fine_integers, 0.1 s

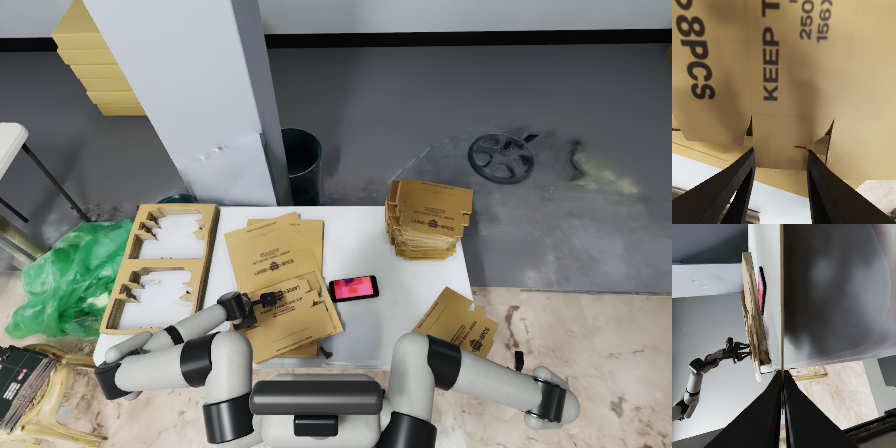R 168 -434 60, 62 73 -29, -19 -21 -96, 2. L 317 263 64, 1 0 -100, -93 -37 -1, 39. Camera -81 -35 1260, 53 1 -85, -1 -100 -1
16846,-43407,5966,-17680,6631,-4776,161,31670,26252,6377,-25970,17560,-102,3896

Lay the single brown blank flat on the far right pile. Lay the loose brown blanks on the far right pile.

16704,-43628,8727,-17122,6380,-5008,0,31696,26463,10380,-26025,17493,-55,2651
